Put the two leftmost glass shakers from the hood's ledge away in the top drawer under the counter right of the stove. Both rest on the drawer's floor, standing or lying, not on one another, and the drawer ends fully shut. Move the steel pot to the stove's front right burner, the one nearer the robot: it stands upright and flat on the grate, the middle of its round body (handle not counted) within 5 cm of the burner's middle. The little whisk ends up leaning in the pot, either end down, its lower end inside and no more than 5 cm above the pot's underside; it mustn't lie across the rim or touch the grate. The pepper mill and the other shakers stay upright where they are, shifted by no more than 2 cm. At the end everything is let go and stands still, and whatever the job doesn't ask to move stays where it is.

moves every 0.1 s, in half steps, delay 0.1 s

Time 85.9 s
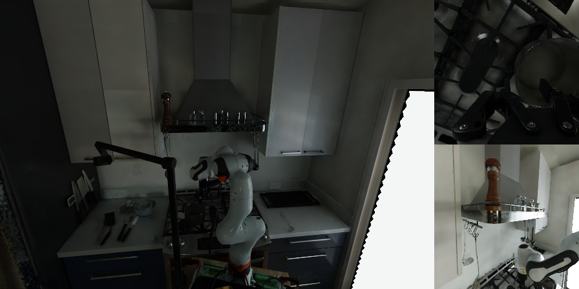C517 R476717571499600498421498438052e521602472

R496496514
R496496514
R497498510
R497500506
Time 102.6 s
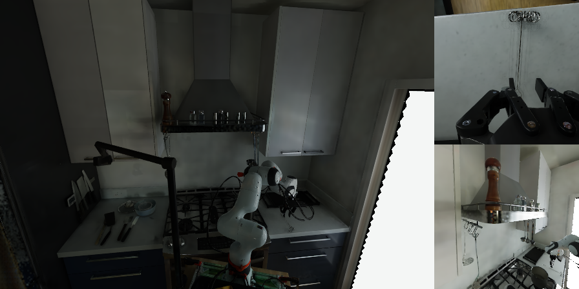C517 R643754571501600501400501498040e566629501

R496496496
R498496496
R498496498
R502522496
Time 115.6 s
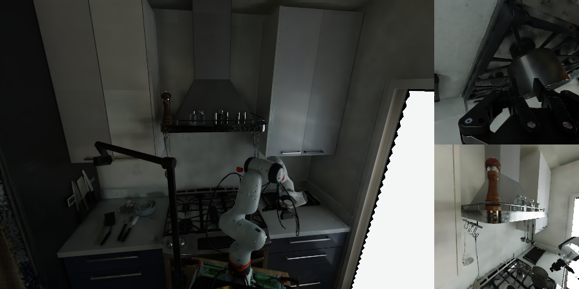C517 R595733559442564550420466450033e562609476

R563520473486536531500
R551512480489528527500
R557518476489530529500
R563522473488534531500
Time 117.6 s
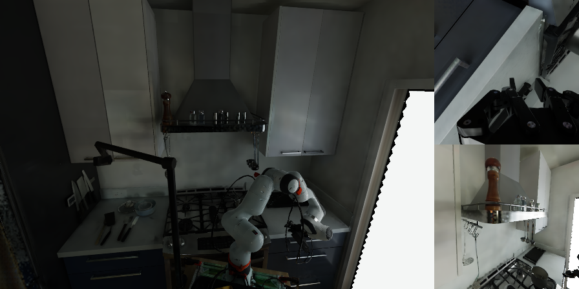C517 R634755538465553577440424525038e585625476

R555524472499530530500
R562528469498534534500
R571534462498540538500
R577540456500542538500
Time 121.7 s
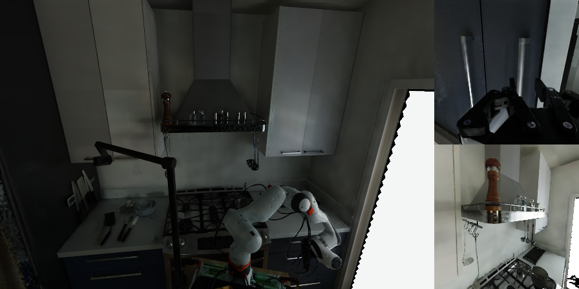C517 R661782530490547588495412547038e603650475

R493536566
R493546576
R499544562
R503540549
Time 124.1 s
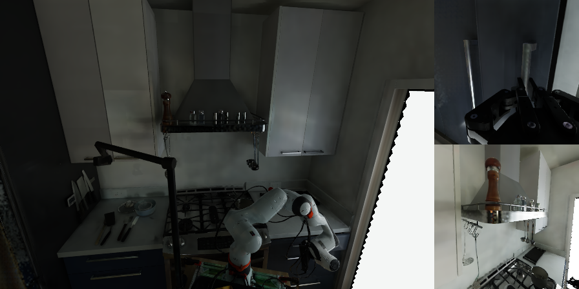C517 R660788529488546588495411546013e605656474

R525502370
R524502374
R524502376
R523502382
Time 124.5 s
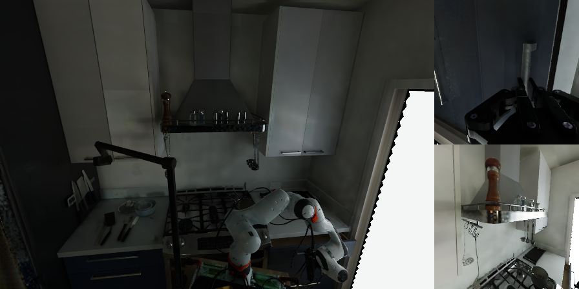C517 R662788513488546588495411546013e607656468

R523502382
R523502386
R522502396
R520502412
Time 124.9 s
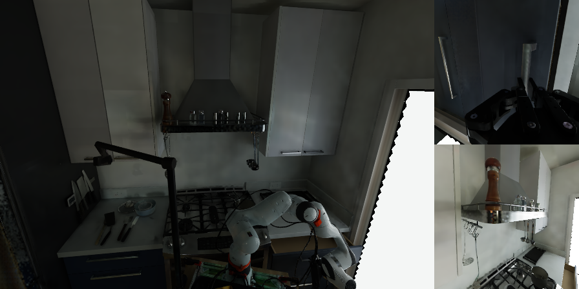C517 R663788499489547588495412547013e609656462

R518502426
R517502438
R516502447
R515502453
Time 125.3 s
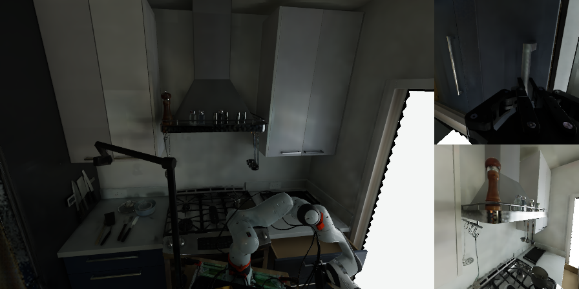C517 R664788492489547588495412547013e610657458

R515502455
R515502457
R515502457
R515502455
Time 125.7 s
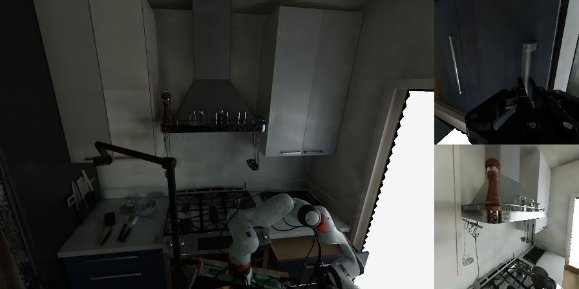C517 R665788489489547588495412547013e610657457

R515502455
R514502461500500498529
R514502465500500498529
R513502471500500498528
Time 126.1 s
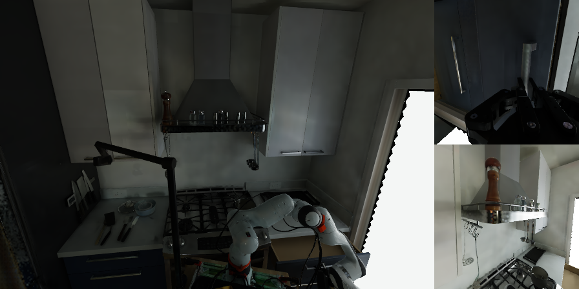C517 R666788486490547588495412547021e610658456

R504502480500500500520
R495502491502498502512
R490500501
R489498505
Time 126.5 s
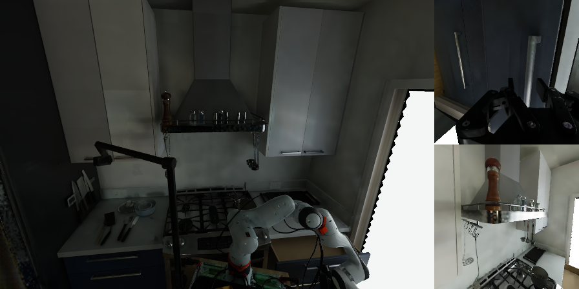C517 R668789483491547588495412547042e611659454

R492498503
R494496501
R496496500
hold
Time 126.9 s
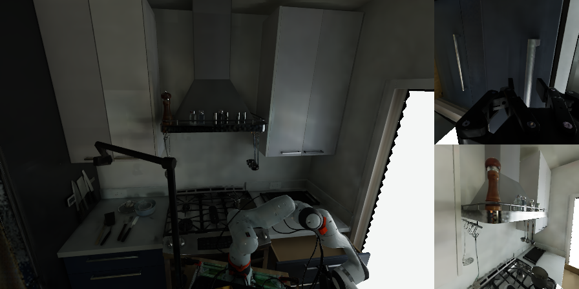C517 R667789483489547588495411546042e611659454

hold
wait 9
R504476466
R508456432
R505418456492494499500
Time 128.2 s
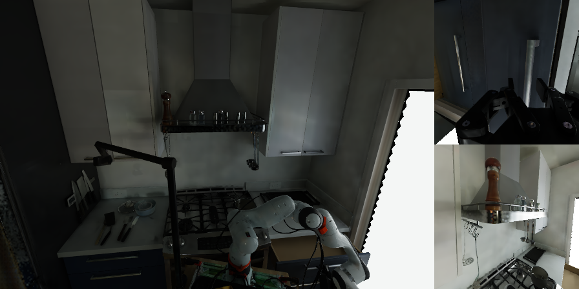C517 R666787480488547587495412547042e610657454

R500390496486488498500
R490370549480484498500
R480364588474480499500
R470368603470480499500
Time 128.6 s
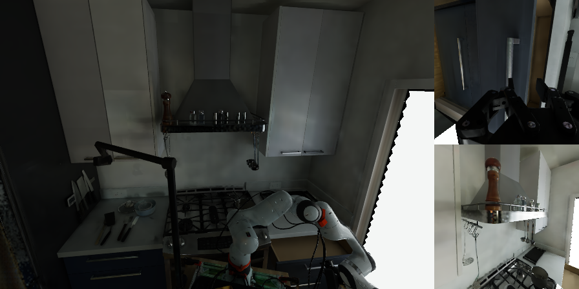C517 R668770481481553583491415552042e605646457

R466376603466482496500
R465380593468484494500
R464380585468484494500
R465380577471486493505
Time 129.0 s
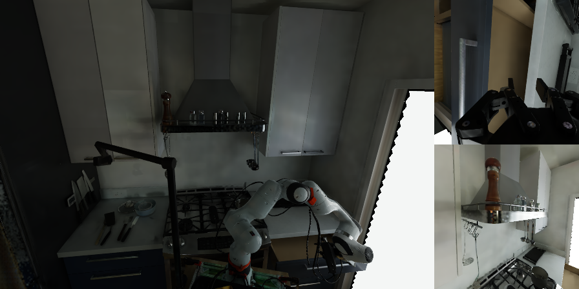C517 R664750498471565570483424563042e593629467

R467380577471486491505
R467380577471486491500
R467380579471486489500
R467380579471486489500
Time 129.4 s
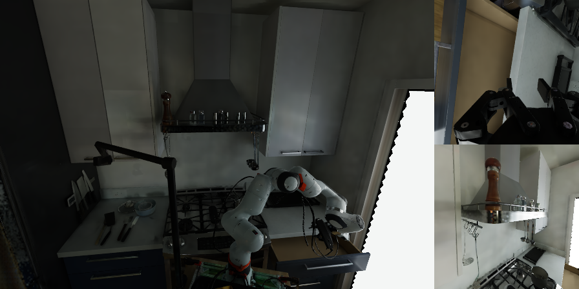C517 R658731511465575557475434571047e580617471

R467380579473486487500
R467380577473486487500
R471378577474488485500
R471378577476488483500
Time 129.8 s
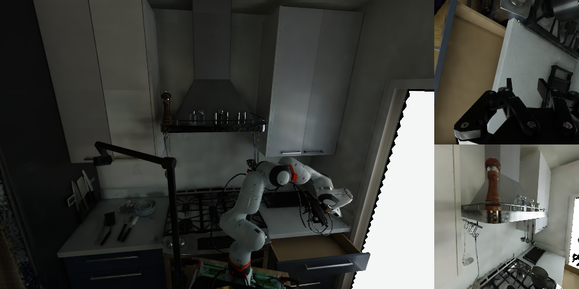C517 R652712523464583542466447577047e568609470

R467376579476486483500
R461374578478486483500
R453372577478486485500
R447372575478488483505
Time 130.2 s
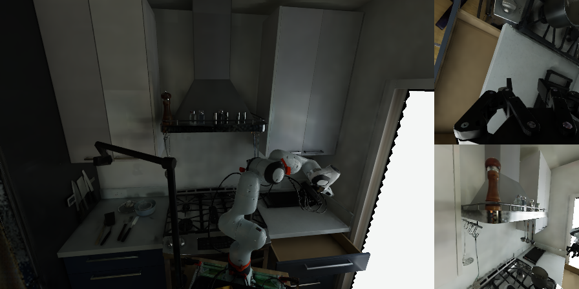C517 R645693534469591528456460581047e559605468

R443370574478488483505
R436372569478488479500
R432372567480488478500
R423374560483490476500
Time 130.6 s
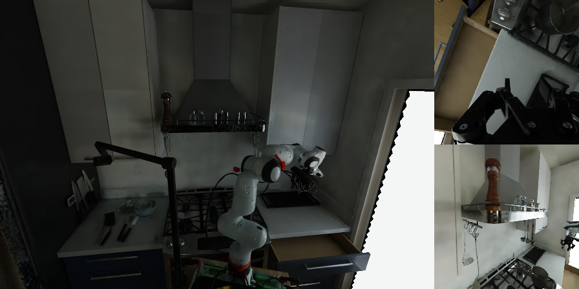C517 R636674544477596516449474582052e553602466

R417376555483492474500
R406380546485494470500
R399384541487494468500
R388390530492496465500
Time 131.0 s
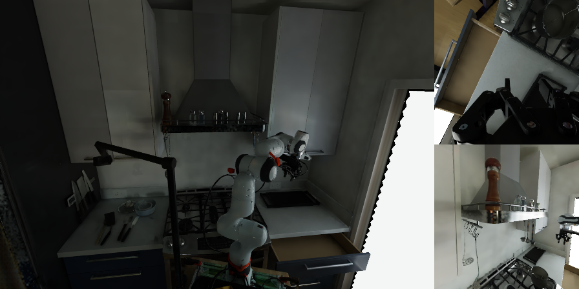C517 R623655551491599506444490582052e546599461

R379394520494498461500
R372402510498498462500
R365410501502496462500
R362416494506492464500
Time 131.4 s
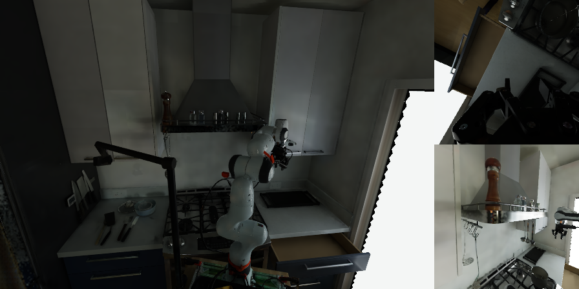C517 R606638553512599503443504582052e538597451

R362418490510490467500
R362420488512486469500
R362420488513484471500
R362420488515480474500
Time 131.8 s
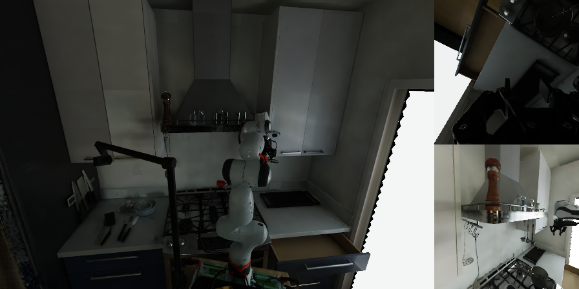C517 R586624552528595510441509580052e531597438

R364420491517478476500
R364420493519474478500
R366420493518472480500
R366420495520470482500
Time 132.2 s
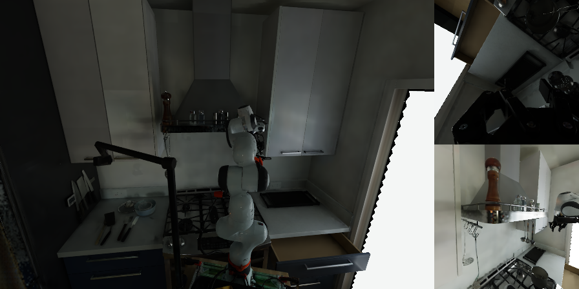C517 R566610550538590523434509575052e527599427

R366418497522468482500
R365416499524466483500
R365414503526464483500
R362410509528462485500
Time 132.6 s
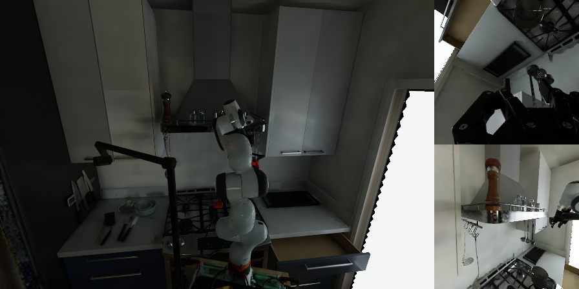C517 R547597547540583538425506566052e525601418

R362408511528460487500
R360404512530456487500
R360402512530454487500
R358402512529452489500
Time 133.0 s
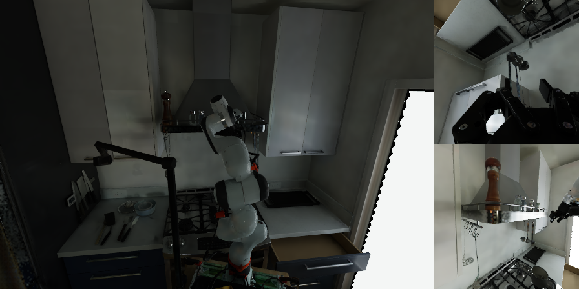C517 R528583545537573557415501553052e525604412

R354402512529450489500
R352402511529446489500
R348404509527444491500
R346404507527444493500
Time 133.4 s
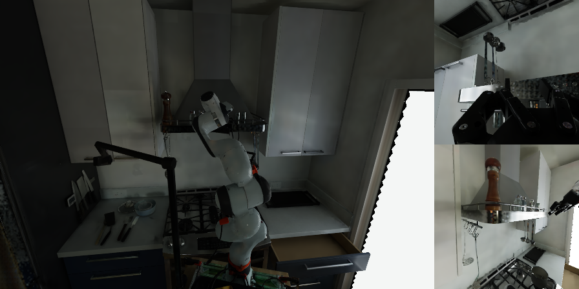C517 R509568543527560575406498535052e526605408

R344404506527442493500
R344404506529442493500
R344406506529442493500
R346408509529442493500
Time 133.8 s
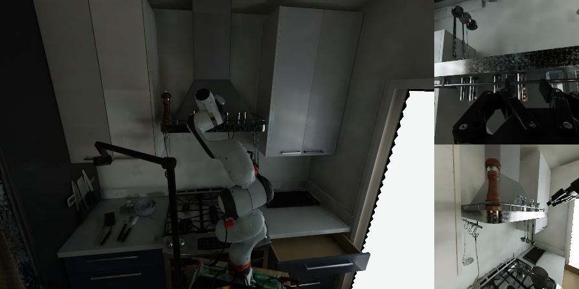C517 R490554541509547588401497511052e529605408

R346408513527442493500
R366428543519454494500
R389446570513466495500
R408460586506474497500
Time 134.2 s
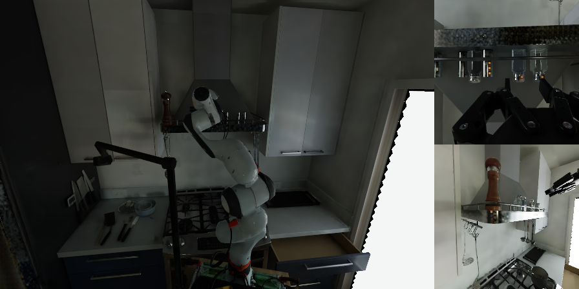C517 R475543542492536593400498492052e530604411

R424470582504480496500
R437472575502484496500
R446474564502486496500
R455474557504488496500
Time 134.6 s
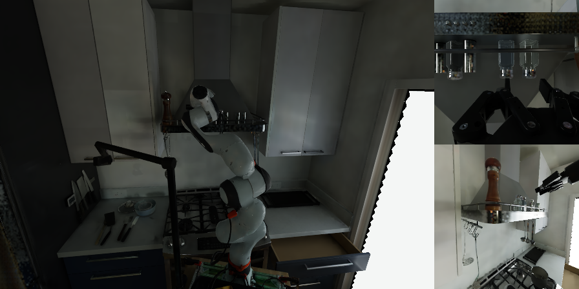C517 R468542551487536593401498487052e529601419

R460476552504490496500
R464478548505492494500
R467480545505492494500
R469480543505492494500
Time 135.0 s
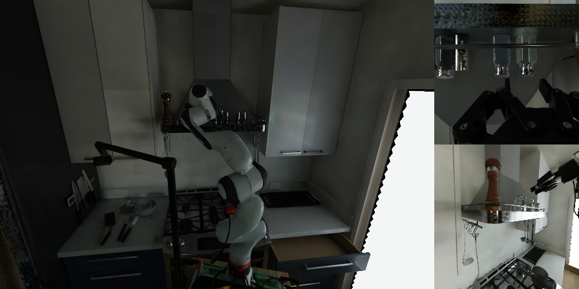C517 R466541555486536592401497486052e527599423

R471482541505494494500
R471482541505494494500
R474484537505494494500
R476484534505494494500
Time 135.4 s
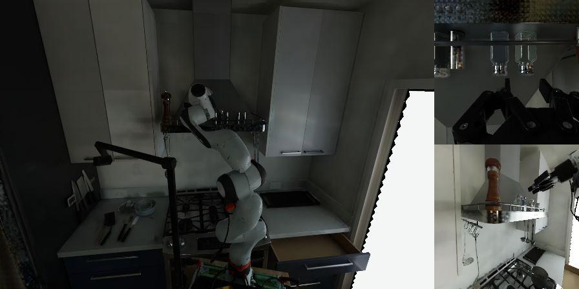C517 R465540557486536592401498486052e526599426

R479486528505494494500
R479486524505494494500
R479488522505494494500
R479488522504494496500
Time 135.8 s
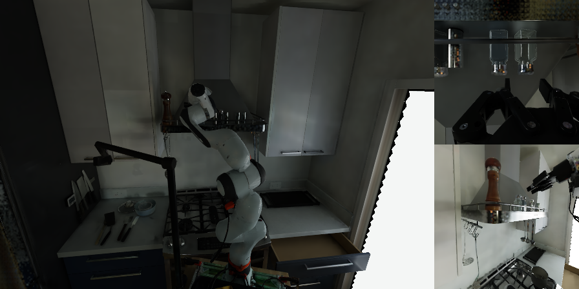C517 R464539558486535592401498485052e526598428

R482490520504494496500
R488494517
R493496509
R496498502
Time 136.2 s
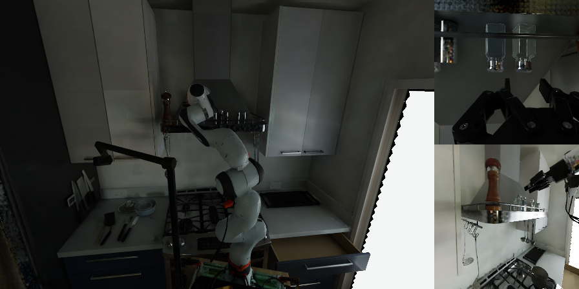C517 R462538562485534593401500484052e525598430

R498498496
R499500492
R499502494
R501504494
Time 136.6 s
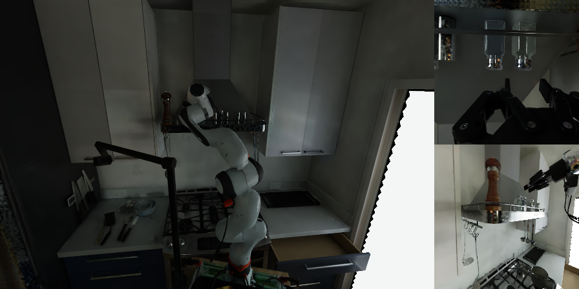C517 R462538561484533593401501483052e525598430

R500506496
R502506496
R502504496
R502504496
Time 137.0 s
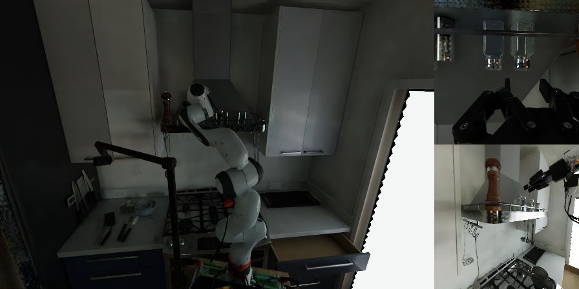C517 R462538561484534593402500483052e524598431

R504504496
R498512522
R491518547
R484522573
R476522590
R476522584
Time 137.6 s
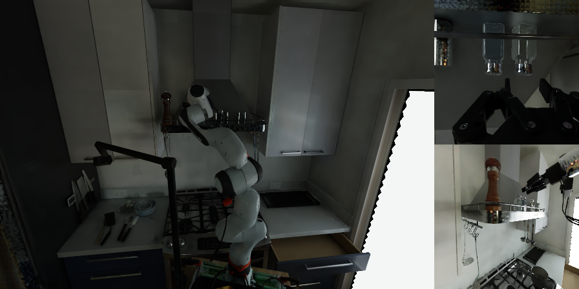C517 R461542567484535592402500483052e524598433

R480518570
R485510545
R489506525
R493506511
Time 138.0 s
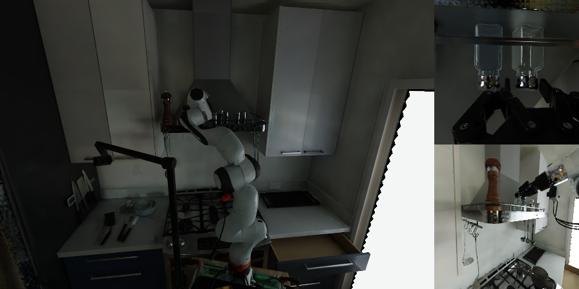C517 R459546575483536592402500482052e523597438

R493510505
R495508506504504500460
R498506504502504500460
R498502500504504500460
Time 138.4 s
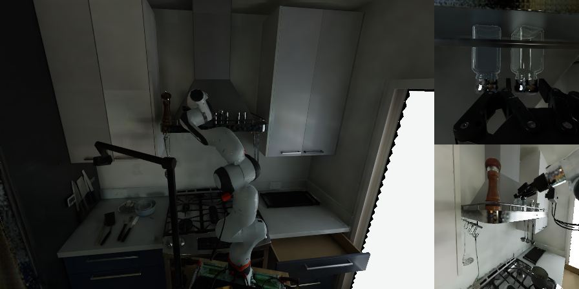C517 R458547576482536592402500481040e523597438

R498500500504504500460
R498500500504504500465
R498500500504504500465
R498500500502504502465
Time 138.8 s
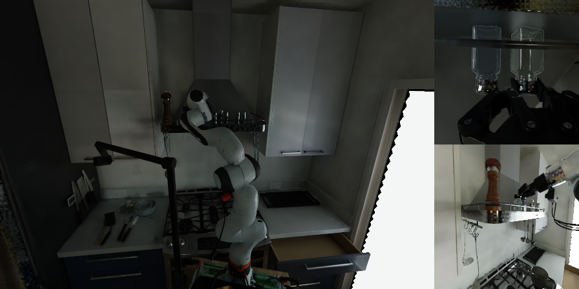C517 R458547576483535592402501482035e523597438

hold
hold
hold
hold
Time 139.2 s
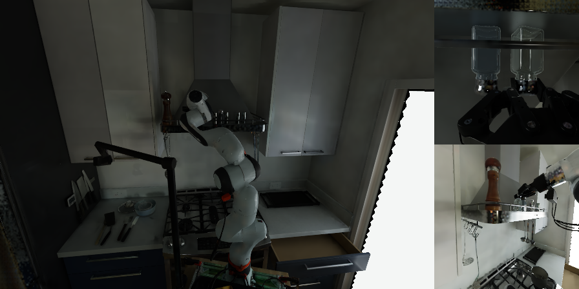C517 R458547576484534593401500483035e523597438

R496472500
R492444499
R492418499
R493402505
